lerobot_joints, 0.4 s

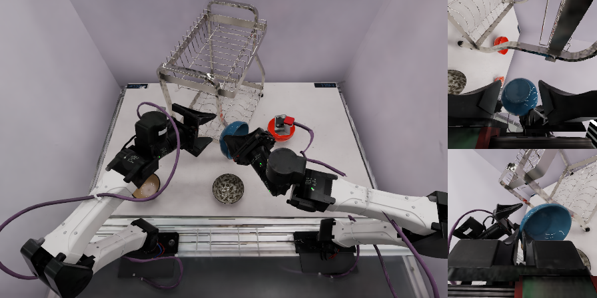R joints 71 65 58 4 43 51, 213 18 349, 88 47 -4, 28 -59 -75, 7. L joints -30 59 57 -20 7 -90, 278 82 308, 74 -56 -36, 31 -18 93, 85. Camera -123 24 856, 51 2 -86, 0 -100 -3
{"right_j1.pos": 70.6, "right_j2.pos": 64.7, "right_j3.pos": 57.6, "right_j4.pos": 4.0, "right_j5.pos": 42.7, "right_j6.pos": 51.3, "right_grip.pos": 8, "left_j1.pos": -29.5, "left_j2.pos": 58.5, "left_j3.pos": 57.0, "left_j4.pos": -19.6, "left_j5.pos": 7.2, "left_j6.pos": -89.7, "left_grip.pos": 100}

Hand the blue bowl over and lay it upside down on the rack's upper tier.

{"right_j1.pos": 70.8, "right_j2.pos": 65.8, "right_j3.pos": 57.9, "right_j4.pos": 7.6, "right_j5.pos": 41.9, "right_j6.pos": 52.8, "right_grip.pos": 0, "left_j1.pos": -29.5, "left_j2.pos": 58.5, "left_j3.pos": 57.0, "left_j4.pos": -19.6, "left_j5.pos": 7.2, "left_j6.pos": -89.7, "left_grip.pos": 100}
